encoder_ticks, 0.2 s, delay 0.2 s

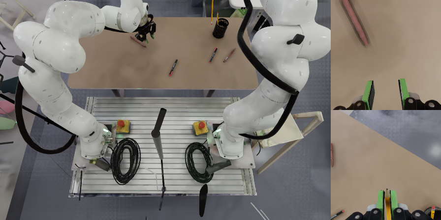R joints 1 8 -1 -100 43 125 -54, 691 -283 287, 33 56 -76, 64 -73 -26, 6. L joints -29 10 0 -117 -8 141 -58, 550 80 106, 14 -20 -97, 56 -79 25, 35. Camera -254 -18 960, 36 0 -93, 0 -100 0
2063,2144,2042,908,2534,3468,1435,6,1718,2167,2047,716,1953,3651,1391,35

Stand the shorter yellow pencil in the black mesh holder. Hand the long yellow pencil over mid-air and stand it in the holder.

2034,2157,2036,887,2614,3545,1267,0,1715,2231,2080,797,2010,3562,1280,34
